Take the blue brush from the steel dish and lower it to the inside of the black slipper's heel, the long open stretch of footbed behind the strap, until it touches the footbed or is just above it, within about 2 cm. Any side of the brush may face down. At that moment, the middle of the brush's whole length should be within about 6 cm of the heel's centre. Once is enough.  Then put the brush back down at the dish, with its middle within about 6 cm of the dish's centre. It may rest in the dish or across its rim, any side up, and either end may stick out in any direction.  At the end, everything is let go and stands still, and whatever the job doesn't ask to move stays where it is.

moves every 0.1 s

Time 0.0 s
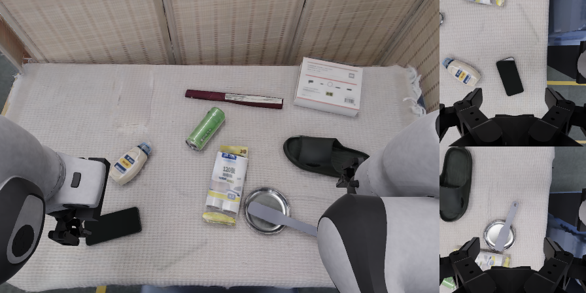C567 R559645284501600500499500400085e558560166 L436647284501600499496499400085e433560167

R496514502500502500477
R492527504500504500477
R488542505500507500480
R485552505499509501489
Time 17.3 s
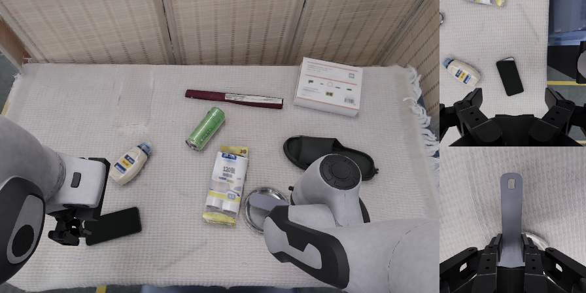C567 R549707296498600500474500403025e557556225 L436647284501600499496499400085e433560167

R495512492
R496510493
R497509493
R498508493
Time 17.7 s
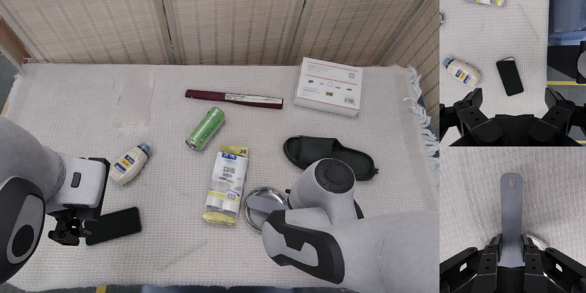C567 R548711295498600500474500403025e557557229 L436647284501600499496499400085e433560167

R498508494
R499506494
R499503495
R500500495
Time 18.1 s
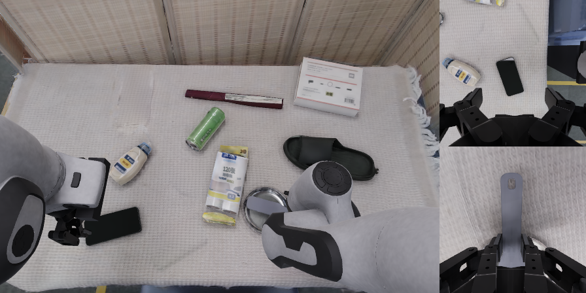C567 R548713295498600500474500403025e557558231 L436647284501600499496499400085e433560167

R500500495
R500500495
R500500495
R500500495
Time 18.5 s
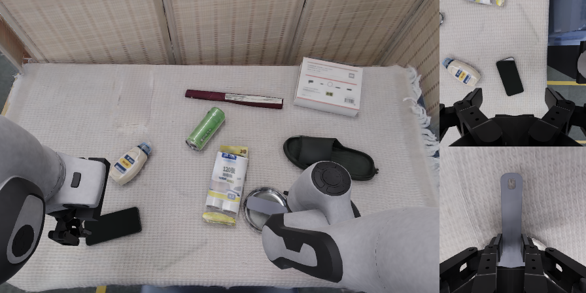C567 R548713295499600501474500403025e557558231 L436647284501600499496499400085e433560167

R500500495
R500500495
R500500495499500499522
R500500495499500499522
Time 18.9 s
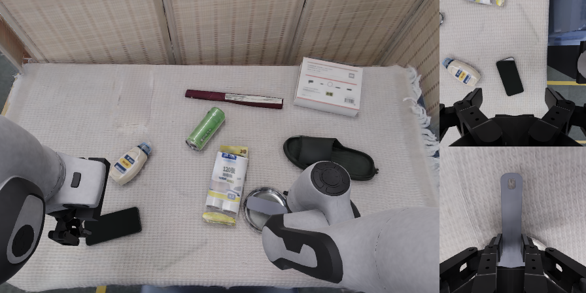C567 R548713295499600501474500403028e557558231 L436647284501600499496499400085e433560167

R500500495499500499522
R500499496499500499515
R501498497500500500506
R501498499
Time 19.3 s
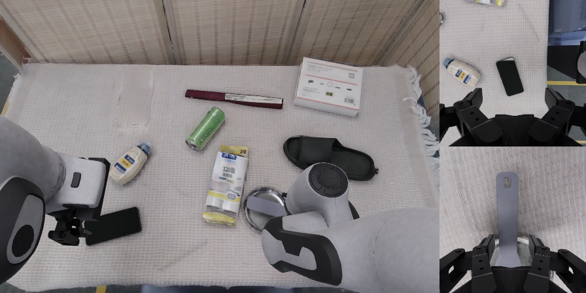C567 R547713294500600500474500403047e557558231 L436647284501600499496499400085e433560167

R502498499
R502497500
R501497500
R501497500
R501497500
R501498500
R501479500500500500538
R501461499500500500538
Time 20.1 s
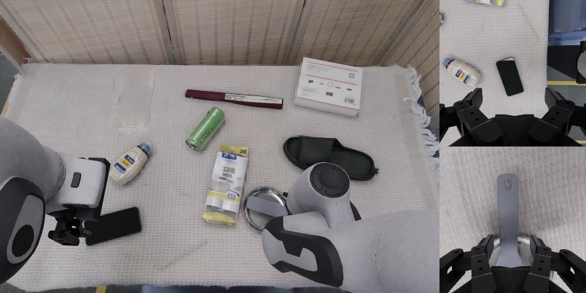C567 R548711294500600500474500404054e556557228 L436647284501600499496499400085e433560167

R500440499499500500536
R500425498500499500527
R499422498500499500518
R499425497501499500510
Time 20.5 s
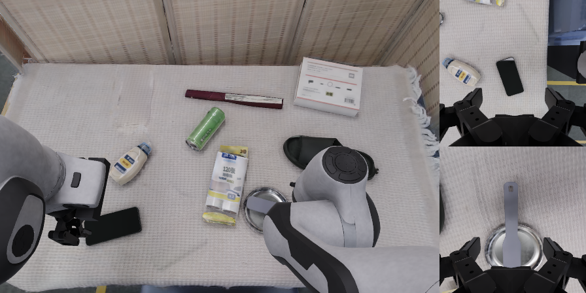C567 R548695295500600500473500404084e556553211 L436647284501600499496499400085e433560167

R497449497
R496472497
R495490497
R495501496
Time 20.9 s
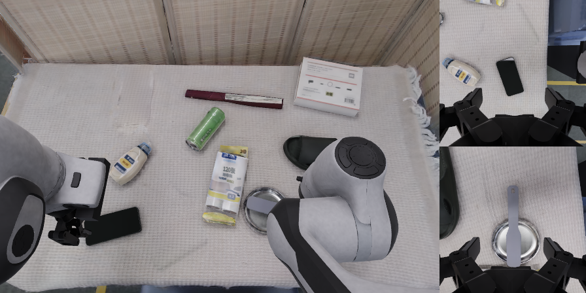C567 R549682295501600502473502404085e555552197 L436647284501600499496499400085e433560167

R495504497497499501500
R495503498
R495502500
R496501501
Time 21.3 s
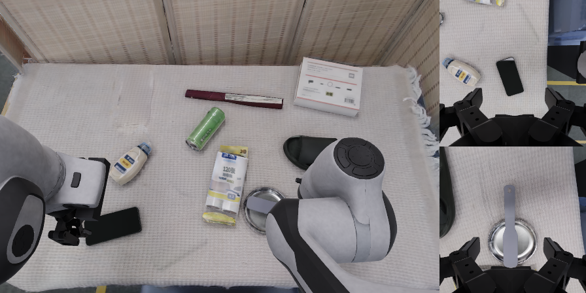C567 R548682293500600500474500404085e555552197 L436647284501600499496499400085e433560167

R497501502
R498501503
R499500503
R500500503
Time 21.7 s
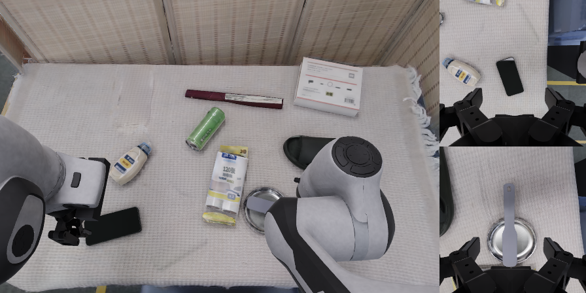C567 R548683293500600500474500403085e555552198 L436647284501600499496499400085e433560167

R500500502
hold
hold
hold
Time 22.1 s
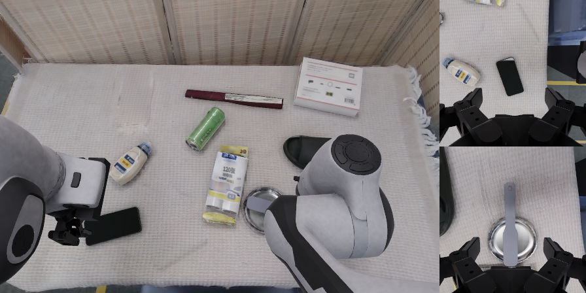C567 R547683294500600500474500403085e555552198 L436647284501600499496499400085e433560167

hold
hold
hold
hold
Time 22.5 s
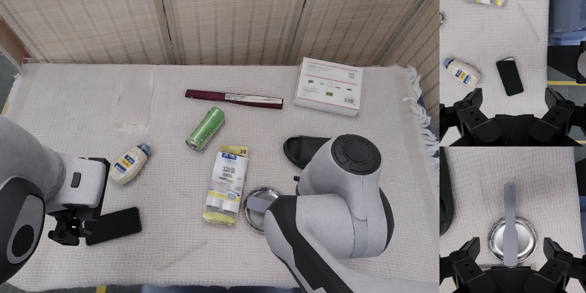C567 R547683294500600500474499403085e555552198 L436647284501600499496499400085e433560167

hold
hold
hold
hold
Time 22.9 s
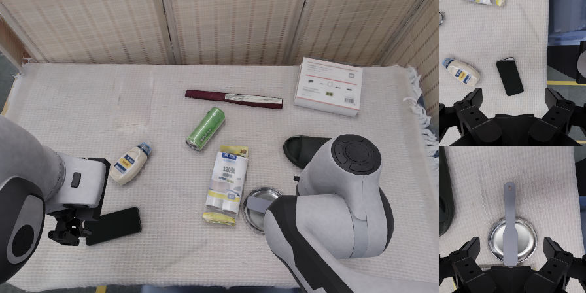C567 R547683294500600500474499403085e555552198 L436647284501600499496499400085e433560167

hold
hold
hold
hold
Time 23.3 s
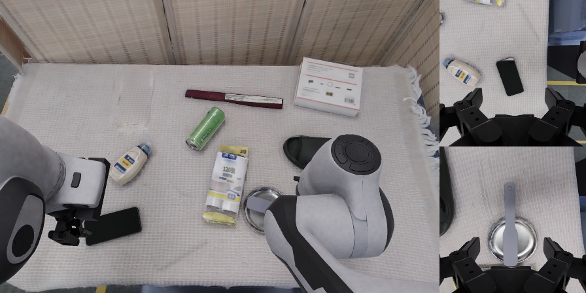C567 R547683294500600500474499403085e555552198 L436647284501600499496499400085e433560167

done
